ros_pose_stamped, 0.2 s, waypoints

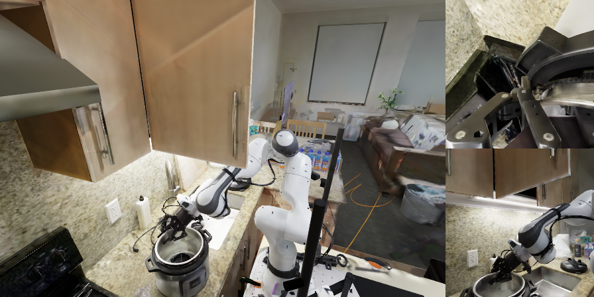R 500 139 342, 52 60 -61, -84 22 -50, 30. Camera -11 709 1081, 34 -86 -39, -93 -37 0
pose: {position: {x: 0.5004, y: 0.1386, z: 0.3420}, orientation: {x: -0.624, y: 0.645, z: 0.040, w: 0.440}}
gripper: {position: 0.0300}

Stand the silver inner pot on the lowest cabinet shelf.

pose: {position: {x: 0.4989, y: 0.1399, z: 0.3465}, orientation: {x: -0.624, y: 0.645, z: 0.040, w: 0.440}}
gripper: {position: 0.0000}
